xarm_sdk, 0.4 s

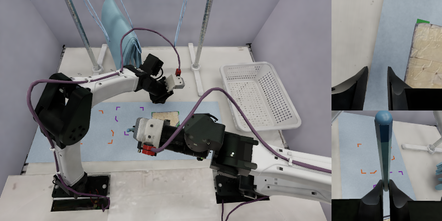R 136 77 278, 27 95 -17, 92 -20 35, 7. L 366 -2 52, 15 -58 -80, -98 -22 -2, 24. Camera -10 7 692, 44 -3 -90, -1 -100 3
right.set_servo_cartesian([136.1, 76.6, 277.7, 115.4, -67.2, 140.5])
right.set_gripper_position(64)
left.set_servo_cartesian([366.0, -1.6, 52.4, -178.3, -36.5, -78.4])
left.set_gripper_position(221)

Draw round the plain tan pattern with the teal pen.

right.set_servo_cartesian([129.9, 70.7, 343.0, 104.3, -60.6, 159.2])
right.set_gripper_position(0)
left.set_servo_cartesian([364.8, 10.0, 64.3, -170.9, -34.6, -70.0])
left.set_gripper_position(223)
